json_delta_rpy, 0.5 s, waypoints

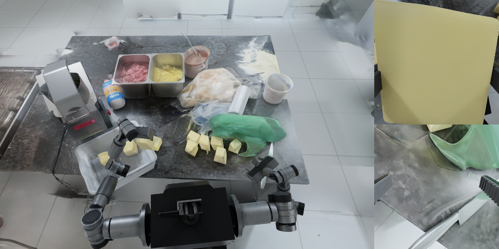R 317 -399 117, 56 1 -83, 48 -82 31, 92. L 483 220 244, 25 -14 -96, -25 -97 7, 73. Camera -150 2 1313, 55 -2 -83, -9 -100 -3

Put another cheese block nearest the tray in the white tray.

{"right": {"position": {"x": 0.1, "y": 0.0, "z": 0.1}}, "left": {"position": {"x": -84.3, "y": 141.4, "z": -20.9}, "rotation": {"roll": 4.5, "pitch": 0.7, "yaw": 14.8}, "grip": 0.37}}
